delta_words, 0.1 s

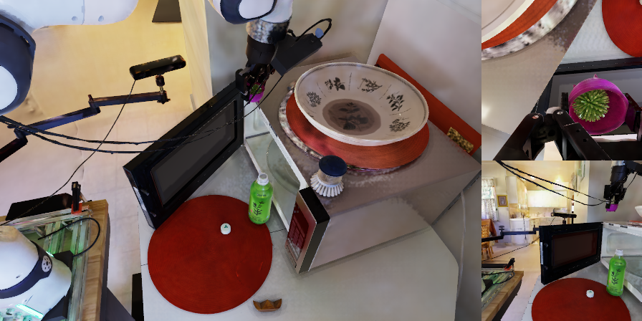R 32 463 654, -13 98 13, -66 1 -75, 57. Camera 851, 0 74 67, 100 0 0

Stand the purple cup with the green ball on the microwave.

R right 46 down 17 away 61 tipnear 1 cw 1 close 40
